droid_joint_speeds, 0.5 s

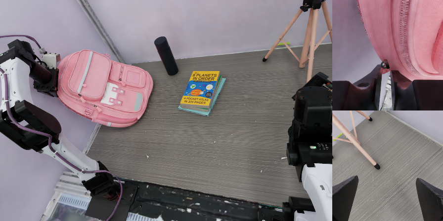R joints 3 43 27 1 36 29, 290 -375 192, 81 -54 -23, -59 -74 -33, 86. L joints 37 99 112 -71 -7 31, 283 572 274, 34 43 -84, 22 -90 -37, 11. Camera -114 -197 702, 53 41 -74, 24 -91 -33

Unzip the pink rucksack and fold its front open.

[0.00, 0.00, 0.00, 0.00, 0.00, 0.00, 0.00, 0.00, 0.04, 0.05, 0.00, 0.01, 0.01, 1.00]
